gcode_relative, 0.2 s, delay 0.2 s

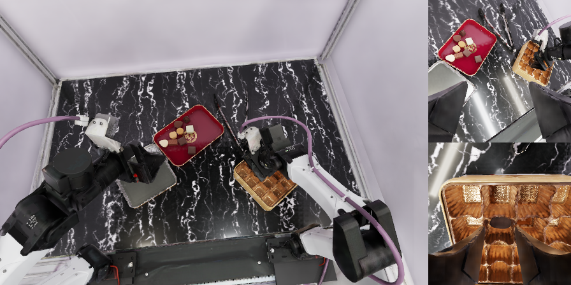R 256 -216 66, 33 25 -91, 59 -81 -1, 44. L 234 105 331, 74 -54 -40, -41 -83 37, 87. Camera -19 -45 915, 41 -3 -91, -9 -100 -1

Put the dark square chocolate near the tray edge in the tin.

T1 G91 G1 X-3.3 Y1.3 Z19.0 A-0.5 B1.4 C-0.9 S43.8
